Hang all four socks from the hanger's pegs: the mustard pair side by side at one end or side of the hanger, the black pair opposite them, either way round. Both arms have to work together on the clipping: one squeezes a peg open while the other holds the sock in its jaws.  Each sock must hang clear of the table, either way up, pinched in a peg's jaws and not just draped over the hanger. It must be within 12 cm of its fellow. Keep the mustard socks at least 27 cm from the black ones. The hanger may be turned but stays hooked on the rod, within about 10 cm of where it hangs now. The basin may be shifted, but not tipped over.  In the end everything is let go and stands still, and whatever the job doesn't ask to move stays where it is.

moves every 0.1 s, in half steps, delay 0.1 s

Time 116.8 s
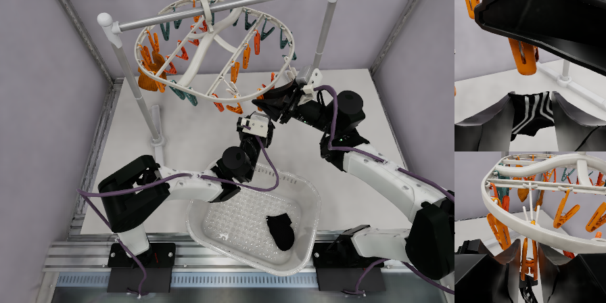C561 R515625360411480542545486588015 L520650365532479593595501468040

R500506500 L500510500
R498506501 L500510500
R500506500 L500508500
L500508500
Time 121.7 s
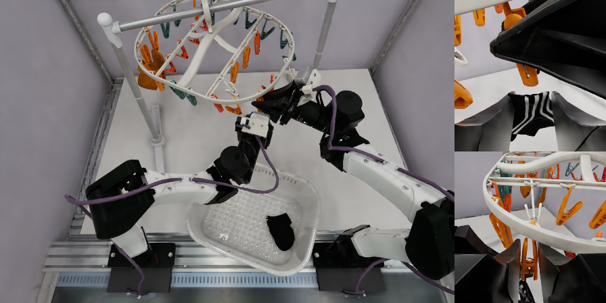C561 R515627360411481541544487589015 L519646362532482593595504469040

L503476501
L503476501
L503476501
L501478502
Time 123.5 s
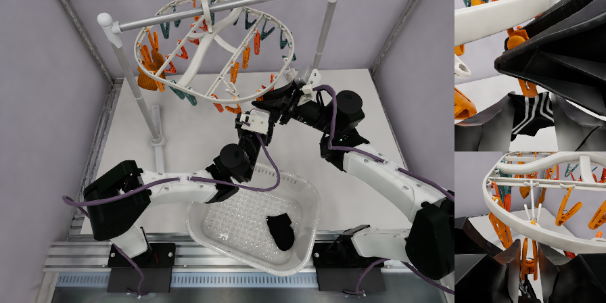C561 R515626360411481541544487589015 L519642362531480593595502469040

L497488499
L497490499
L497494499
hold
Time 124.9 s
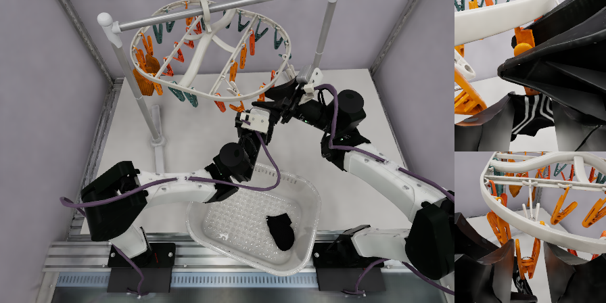C561 R516626361411481542545487588030 L519641362531481593595502469040

R495504496500500500511
R494504494500498500509
R491506489499494498500 L503498498
R490506488499494498500 L503498498
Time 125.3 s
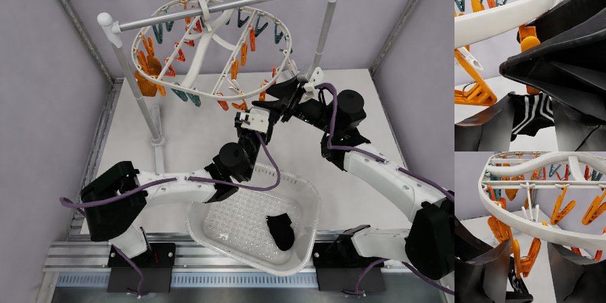C561 R516626362413480545548487587039 L519641362530481593595502470040

R492506488499494498500 L503500498
R492506488499494498500
R492506488499494498500 L503500498499502498514
R491506489499494498500 L503498498499502498506
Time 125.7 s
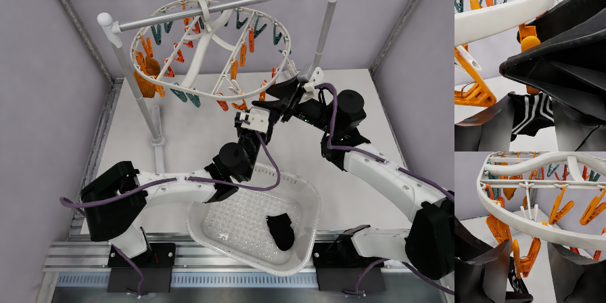C561 R516626362413480545548487587039 L519641362530481593595502470041

R492506488499494498500 L504500500
R492512491494494499500 L508498497
R496514493493496497500 L508496497
R496514493493496497500 L506496498
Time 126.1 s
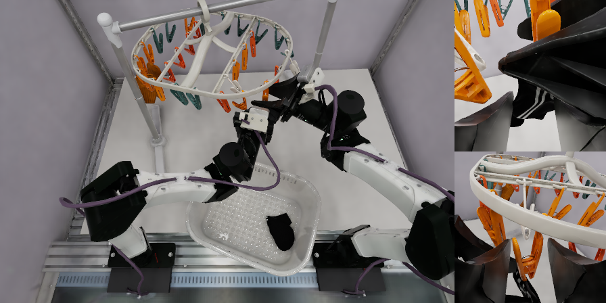C561 R516624362413479544547485587039 L518641362529481594596502470045

R496516493493496497500 L506496498
R496516493493496497500 L505500492502504499514
R496516493492496498500 L503506486502504499514
R496516493492496498500 L495524463502504499511
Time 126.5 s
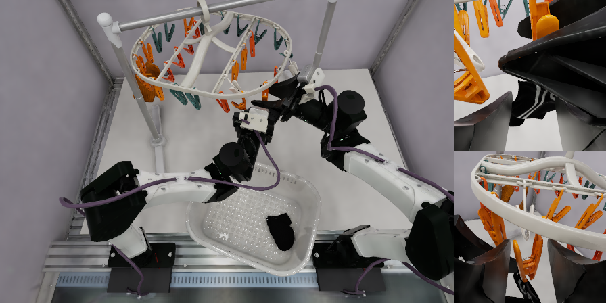C561 R516624361413478544547484587039 L518641362529482594596502471052

R493522497489496498500 L488540441
R498522501489498498500 L489536445
R511520524485506503500 L475542447497500502500
R515518538480512506500 L461544451492496505500
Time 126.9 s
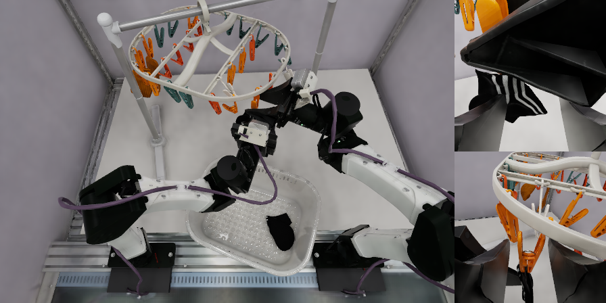C561 R511625356408480535538486591041 L520644354535480591593500464059

R516516547478510510500 L452552440478498514500
R522510553477510512500 L454554432467500519500
R545498566486510511500 L456562435457502525500
R564480578497510509500 L457582437451502531500
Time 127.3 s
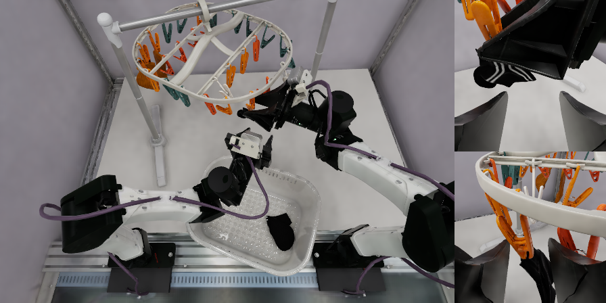C561 R511632359408485537537500593041 L517643344541485590591497458059

R574464586508510509500 L467608441449506542500
R572448587515508509500 L477622441449508550500
R564444585518506510500 L490616444455514553500
R560448585519504507500 L499602443461522551500
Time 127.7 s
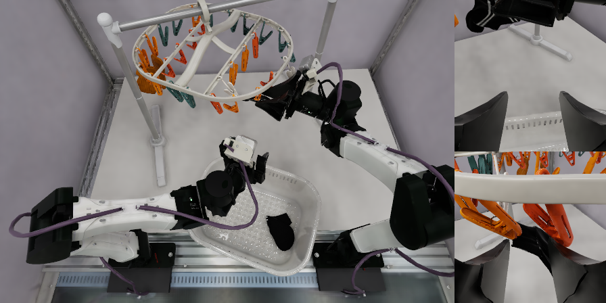C561 R520635370409487539539507592041 L515649334549507587587495451059

R549452576519506507500 L506594444468528549500
R541454567518506505500 L511588443471530547500
R534456557518508505500 L515580443473532546500
R535454558519508504500 L521576444474532545500
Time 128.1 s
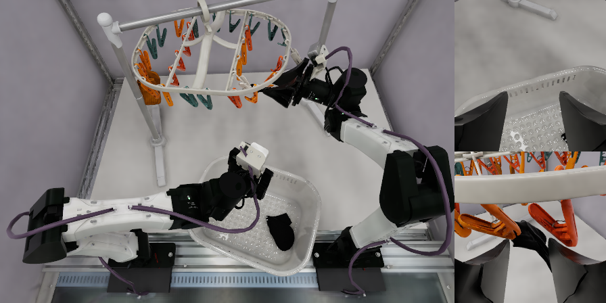C561 R525634380408486538537508593041 L518657326560529574578500437059

R553460537519510504505 L524580444474532545500
R575468521517512504505 L524586444475534547500
R590474499517512504511 L521586444477534546500
R590480485515510505508 L521580444476534544500
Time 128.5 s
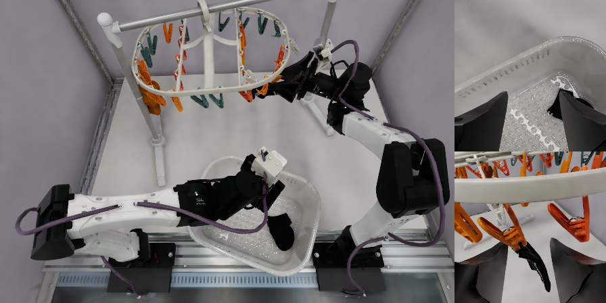C561 R529633384408485537536507593046 L524663317567547557564500423059

R579472464514516503506 L520580447478536543500
R566452448516520499500 L519580452478536543500
R549430433519530497500 L516590459484530541500
R542420428517536494500 L514594467487524539500
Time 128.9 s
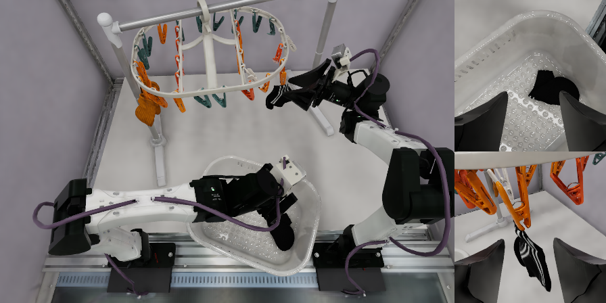C561 R539635378410485540539508592053 L530670308569562536549496413059

R533446459511534495500 L515602479492516536500
R532476498506530498500 L517604486496508531500
R527506530498526501500 L516600495501504528500
R525522543492522503500 L516590502503502524500
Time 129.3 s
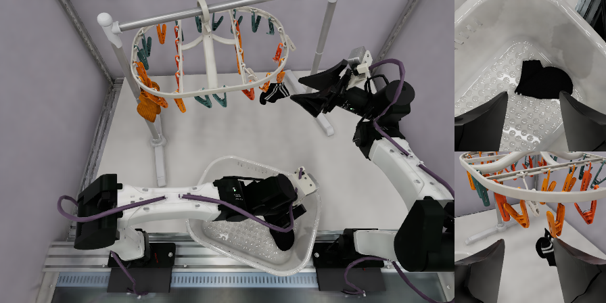C561 R541623365412483543544498590053 L534680304564572525542494409059

R525512536497520502500 L514574507505500518500
R525500531503520501500 L513548513506498510500
R522494526506518501500 L511540514508498509500
R516494518504514502500 L511538514507496507500
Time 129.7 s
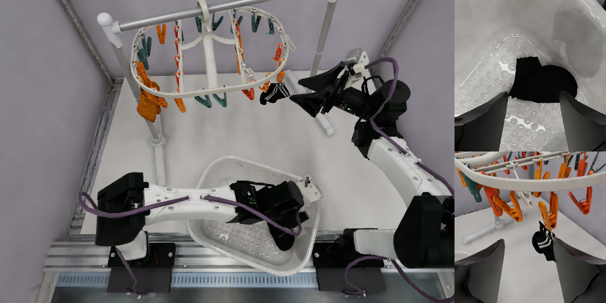C561 R542627368413485548548502588053 L536691302558579521540495409059

R513494513503510501500 L511542514508496509500
R509496506 L509544513506496510500
R504496502 L506542513506496510500
L508538512508496509500
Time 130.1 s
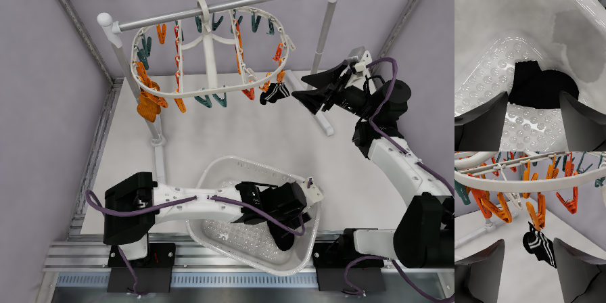C561 R544627371416484553553501585053 L538694303557580521540495409059

R498496497 L506538513508496509500
R498496497 L505538511508496509500
R498496497 L502534511508496509500
R498496497 L500528512507496507500
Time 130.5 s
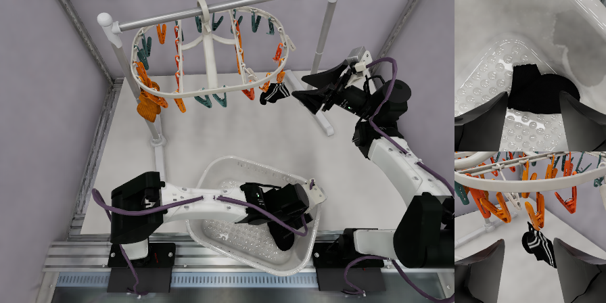C561 R544627371417484553553501585053 L539696303556581521540495409059

R498496497 L499522513509496506500
R498496497 L499522513509496506500
R498496497 L496522512509496506500
R498496497 L496522512509496506500
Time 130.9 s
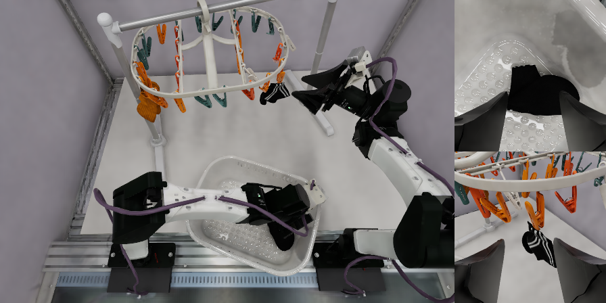C561 R544627371417484553553502585053 L540697302556581520540495409059

R498496497 L496520512509496506500
R498496497 L495516510508498505500
R498496497 L495508510505498504500
R498496497 L497502507
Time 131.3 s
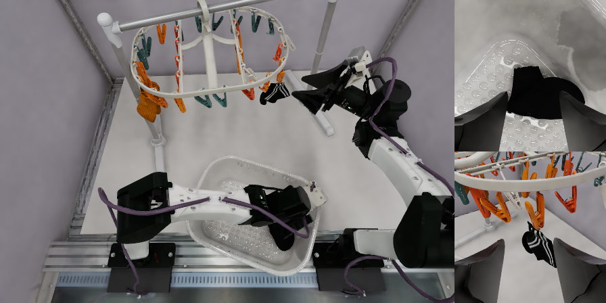C561 R544627371417484553553502585053 L540699303554581523542498409059

R499496498 L496502505
R499496498 L497502502
R501496497
R499496498
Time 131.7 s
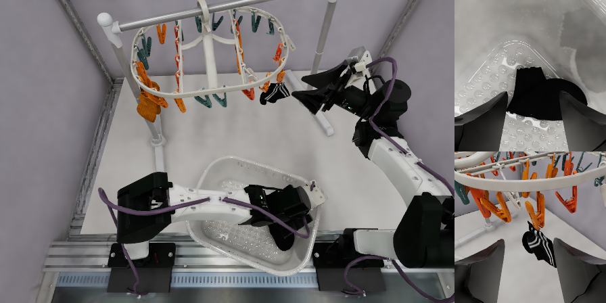C561 R544627371416485553553502585053 L540699304553581524542499409059

R470498493501504502500 L504522507501492502500
R440498488502508503500 L512542516501482502500
R419500485503514505500 L515554516500482500500
R416510488502520503500 L516550514499482498500
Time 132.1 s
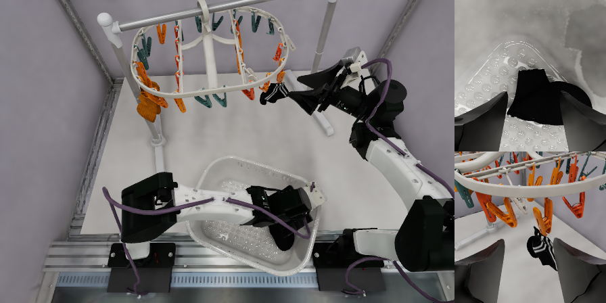C561 R538625369416483551552500585053 L540703305551582526544501410059

R456522505497522502500 L514522507498488494500
R466530517494526502500 L513510506499490491500
R471530521494526502500 L509508503500492493500
R466530517494524502500 L504516502500494496500
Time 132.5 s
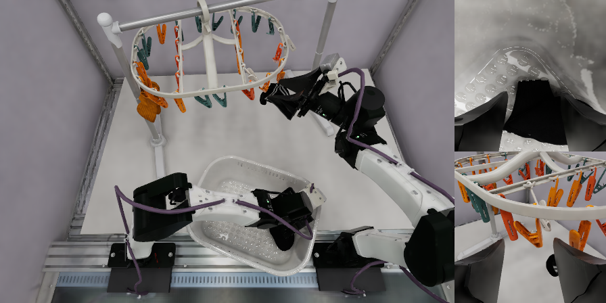C561 R527624366418480554555499583053 L541708306550582528548501412059

R472528511496516500500 L497518499
R486524523496516500500 L494520499
R492524531494514499500 L492520498
R485524531494510499500 L491522497
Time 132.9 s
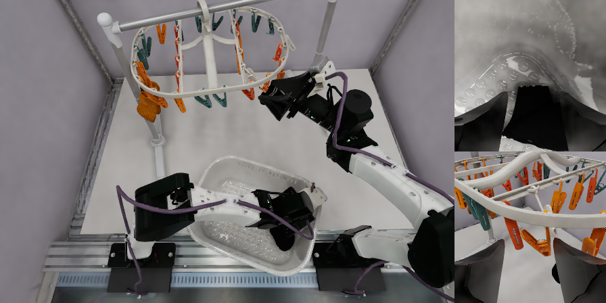C561 R522624366421480558559499581053 L543709307551581529549501413059

R480518527496508498500 L490524495
R486506523500506500500 L488524496
R488494522503506501500 L485524495
R488490522503506501500 L485522495497496502500
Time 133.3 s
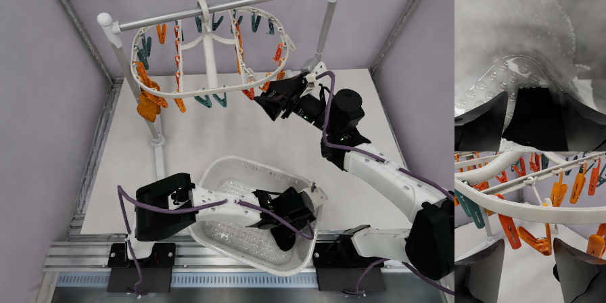C561 R520627368422482560560501580053 L544709307552580530549501413059

R484492522501506502500 L482522495495496503500
R484494520 L482522495495496503500
R489498516 L485518495
R494502516 L493510497
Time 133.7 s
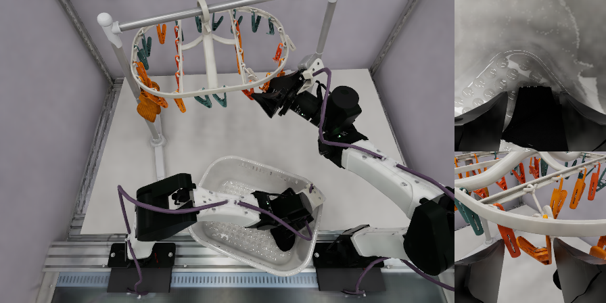C561 R518626370422482560561501579053 L542711307551581530550500413059

R497502514500504500486 L493508497
R496500512500504500486 L492508498
R496500512501504502489 L492508498
R496500512 L491508497
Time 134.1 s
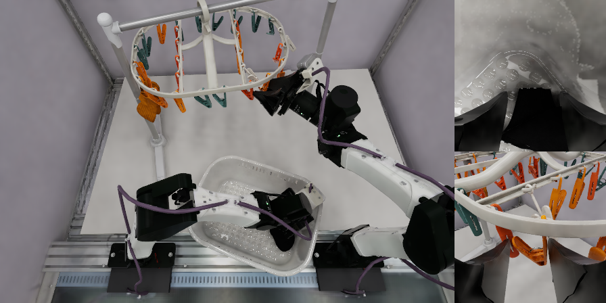C561 R518626370422482560561501579040 L543711307552580530551500414059

R497500509 L492508495
R499496506 L492508495
R501490502506502501480 L492508495
R500488500506500501480 L492508495
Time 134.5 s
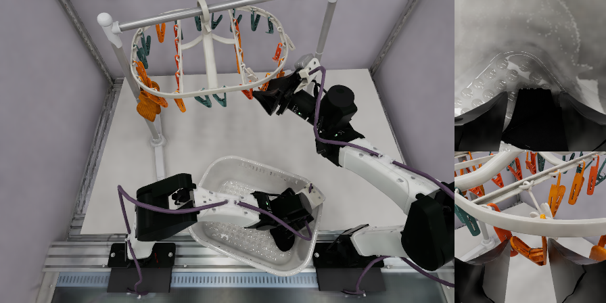C561 R517628372423483562562502578037 L543711307552580530551500414059

R500490500506500501485 L492508495
R499492498 L492506495
R499496498 L492506495
L491506497
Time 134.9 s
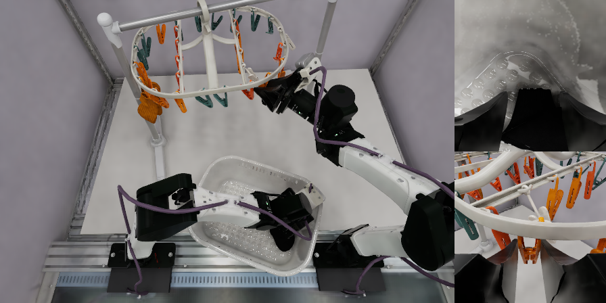C561 R518626372424482562563501578021 L543711307552580530551500414059

L491508497
R499500498499498498480 L491508497
R499502498499498498480 L491506497
R499502498499498498483 L492506498
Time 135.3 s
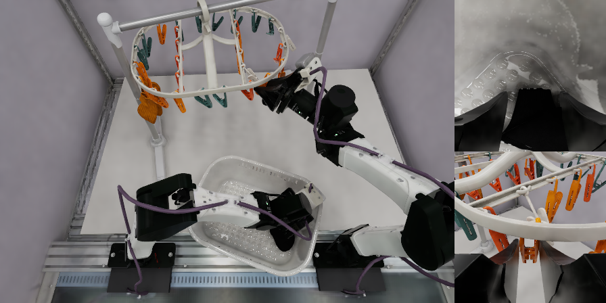C561 R518626372424481562563500578018 L543711307552580530551499414059

R499502498499498498483 L492506498
R499502498497498499483 L491506497
L492506495
L492506495
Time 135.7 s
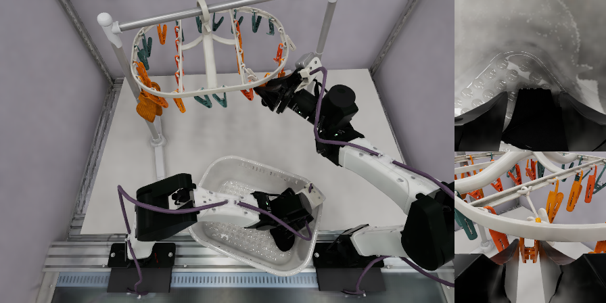C561 R517626372423481561562500578018 L543711307552580530551499414059

R502504499 L492506498
R503504501 L492506498
R503504501 L492506498
L491506497
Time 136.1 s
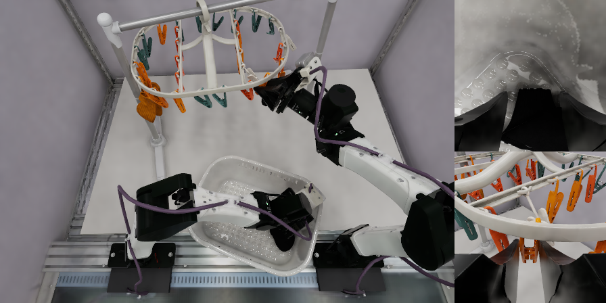C561 R517626372423481561562500578018 L543711307552580530551499414059

L491506497
L492506495
L491506497
L492506498
L492506498
L492506498
L491506497
L491506497
L491506497
L491506497500500504478
L491506497500500504478
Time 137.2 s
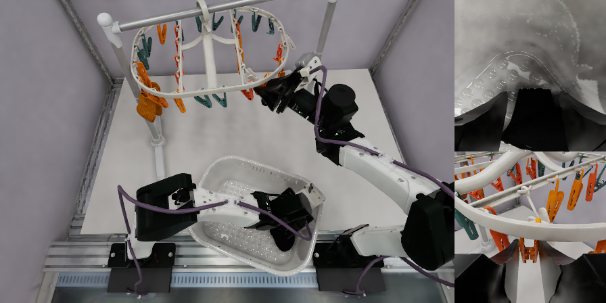C561 R517626372423482561562501578018 L543711307552580530551500414056

L491506497499502506467
L491504497499502506477
L491504497499502506478
L491504497499502506479
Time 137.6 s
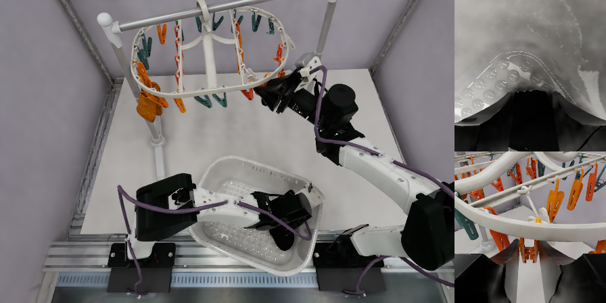C561 R517626372423482561562501578018 L543711307552580531551500414042

L492504498499502506479
L492504498
L492504498
L493504497
L495504496
L495502496
L495502496
L494504499
L494502499
L494504499
L495502496
L495502496
L495502496
L489474498
L484444498
L484436498
L488410510505496492490
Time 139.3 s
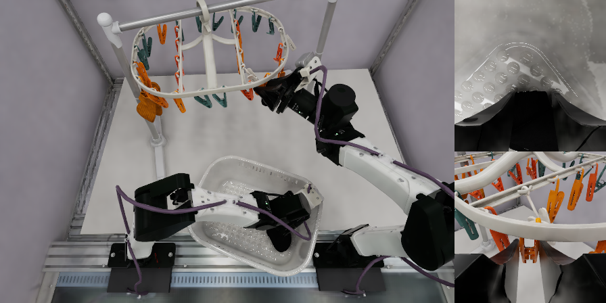C561 R517626372423482561562501578018 L539711305548583528550500414041

L501384523512494478490
L512360533517490468490
L514348543522488460490
L509350554523484459490
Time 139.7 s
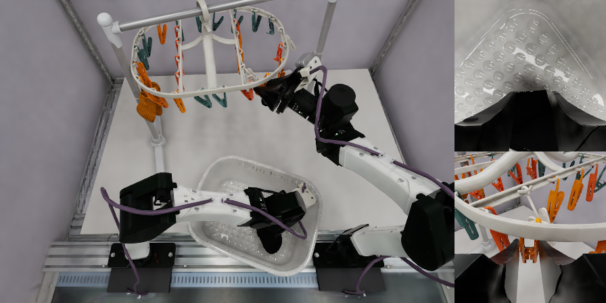C561 R517626372423482561562501578018 L533703304545585527550501413040

L500360559526480459490
L502382556522480464490
L501382557526480462490
L497378559526480459490
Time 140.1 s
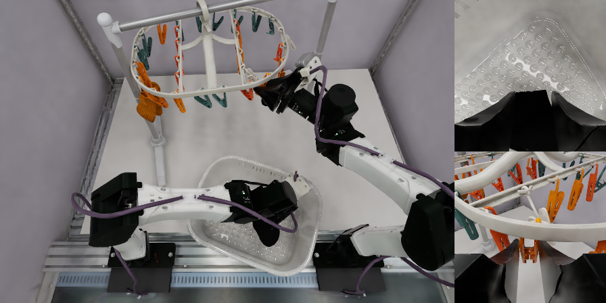C561 R517626372423482561562501578018 L529691308550580533554501416040

L488374562528478458490
L483366570535476451490
L479364575541476445490
L485380569540478448490
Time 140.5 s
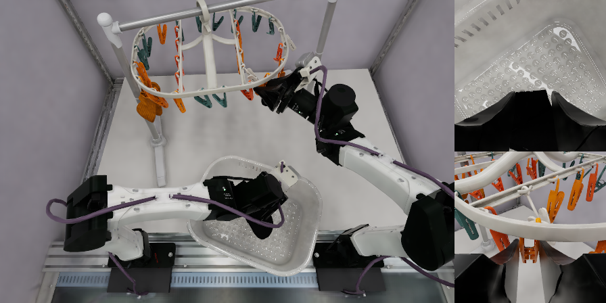C561 R517626372423482561562501578018 L522682312553573542560502420040

L485378574544478446490
L486372578548478441490
L492380572544480443490
L484370575548478441490
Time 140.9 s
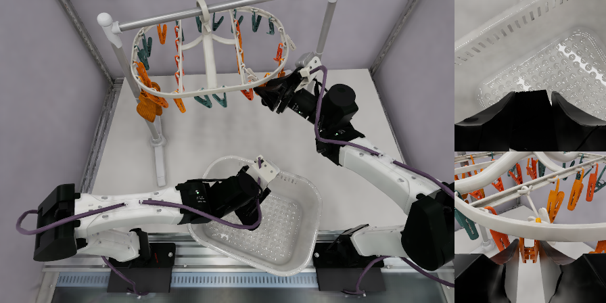C561 R517626372423482561562501578018 L513677317558562553565505424040

L483360577550478437490
L485370569546478442490
L474364571548478441490
L470356572548478438490
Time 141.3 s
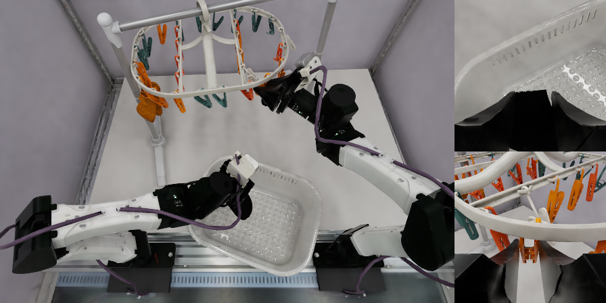C561 R517626372423482561562501578018 L506672324561547564569507428040

L473366565544478443490
L467360571549476440490
L469354574554478437490
L475370564547480444490
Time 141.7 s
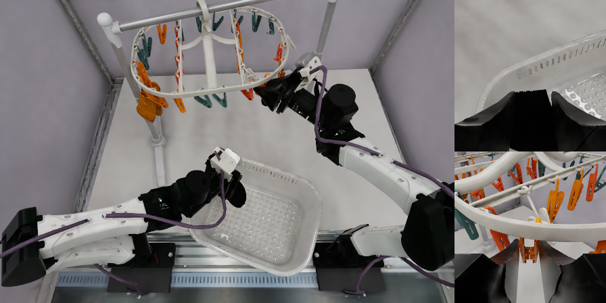C561 R517626372423482561562501578018 L500667330562530573575507434040

L488374544538486452490
L514368551543490449490
L525372572551488443490
L537382590558486442490
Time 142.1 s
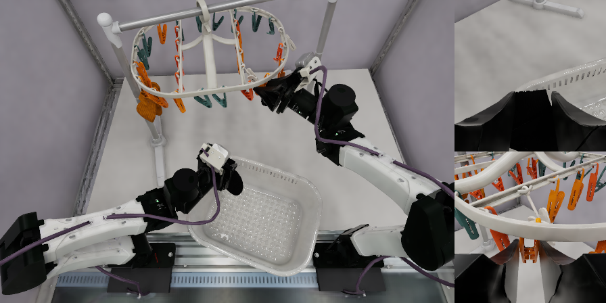C561 R517626371423482561562501579018 L497662337559515579579507439040

L543388596560484442490
L539374575558488442490
L521348548555492441490
L507334529549492443490
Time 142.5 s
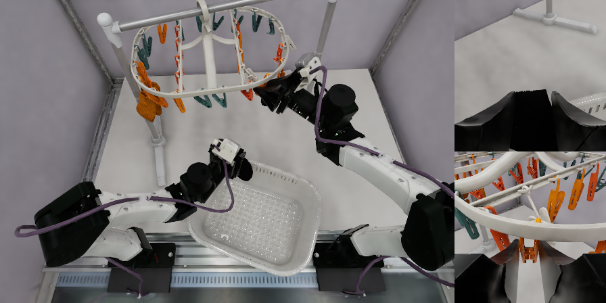C561 R517626371423482561562501579018 L503669348556507582582510443040

L496336517540494448490
L494352513535494454490
L503368527536494456490
L513372542542494454490
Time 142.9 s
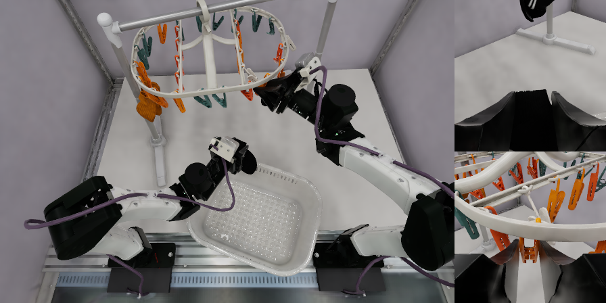C561 R517626371423482561562501579018 L505663351556494583583507445040

R495500484496494505490 L519382547543496453490
R489500472493490507490 L517400541542498459490
R488498467491488508490 L509398525539498461490
R485492469491488508490 L501384513536498460490
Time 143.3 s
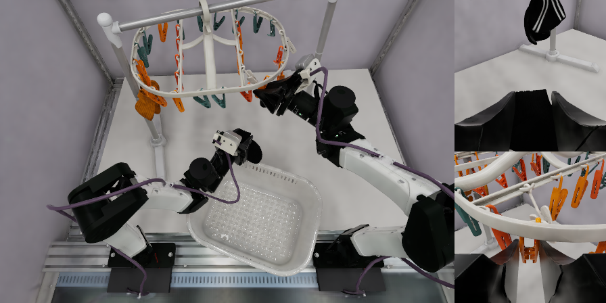C561 R517627370422483560560503580018 L508661358554483583584506446040

R483490473492488510490 L496382505531498463490
R480496477491488508490 L492390503527498468490
R483498480493490507490 L491402501522498472490
R484496482494490506490 L489406502522498474490
